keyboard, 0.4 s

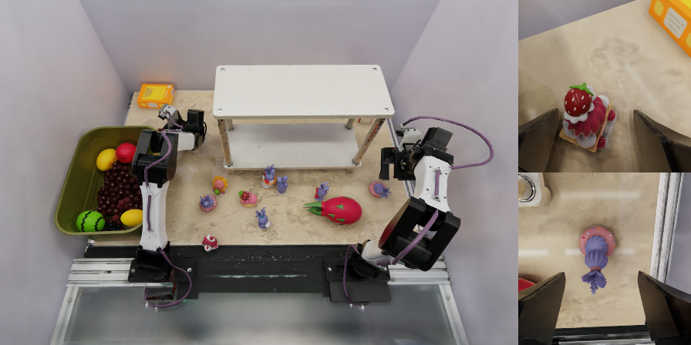R 450 821 450, 2 86 50, 100 -3 0, 80. L -369 927 685, -88 26 40, 43 4 90, 79. Camera 954, 1 87 49, 100 -1 0

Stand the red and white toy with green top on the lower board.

R> a4 f26 s29 i23 e2 z6 L> x1
